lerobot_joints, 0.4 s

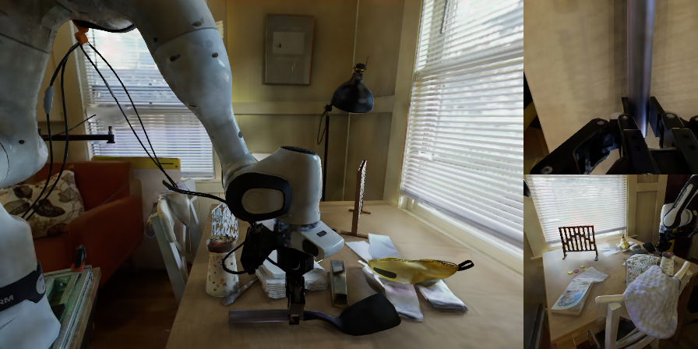R joints -15 23 1 -133 -1 157 13, 500 -127 24, 0 -1 -100, 43 90 -1, 20. Camera 250 -526 424, 39 89 -21, 92 -40 1
{"j1.pos": -15.1, "j2.pos": 23.5, "j3.pos": 0.7, "j4.pos": -133.5, "j5.pos": -0.9, "j6.pos": 157.3, "j7.pos": 13.0, "grip.pos": 23}

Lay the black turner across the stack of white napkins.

{"j1.pos": -15.1, "j2.pos": 20.6, "j3.pos": 0.7, "j4.pos": -134.1, "j5.pos": -0.8, "j6.pos": 155.0, "j7.pos": 12.8, "grip.pos": 0}
